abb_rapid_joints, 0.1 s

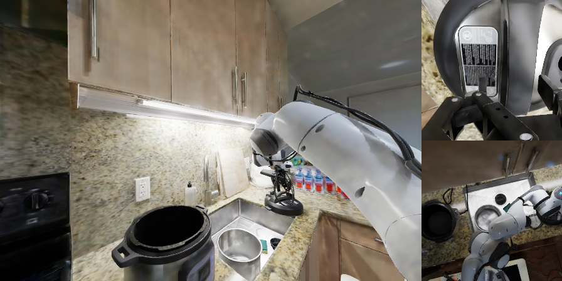R joints -21 52 -47 -85 32 128 45, 379 -632 96, -13 -17 -98, 90 -44 -4, 56. Camera 117 321 436, 69 -73 1, -73 -69 -2
MoveAbsJ [-20.7,51.8,-46.7,-85.0,32.0,127.9,44.8], vmax, fine, tool0;
g_MoveTo 56.1;

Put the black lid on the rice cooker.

MoveAbsJ [-21.9,52.5,-45.6,-84.4,33.8,130.2,43.1], vmax, fine, tool0;
g_MoveTo 55.9;
